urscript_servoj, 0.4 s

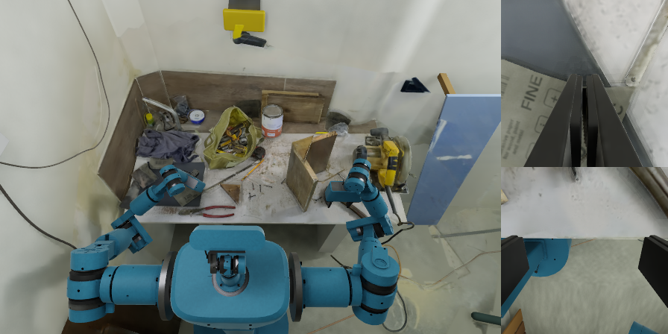R joints 147 -71 61 112 69 -141 -116, 379 -414 131, -1 2 -100, 1 -100 -2, 72. L joints -120 -84 142 -113 -19 105 -30, 515 205 44, 32 -19 -93, -51 -86 0, 2. Camera -165 -50 1294, 53 0 -85, 1 -100 0
servoj([2.5676, -1.2326, 1.0596, 1.9476, 1.2013, -2.4649, -2.0169]) # right
rq_move(0) # right
servoj([-2.0889, -1.4667, 2.4832, -1.9724, -0.3341, 1.8275, -0.5283]) # left
rq_move(247) # left

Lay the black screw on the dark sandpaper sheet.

servoj([-2.0977, -1.4346, 2.4658, -1.9883, -0.3613, 1.8388, -0.5282]) # left
rq_move(255) # left
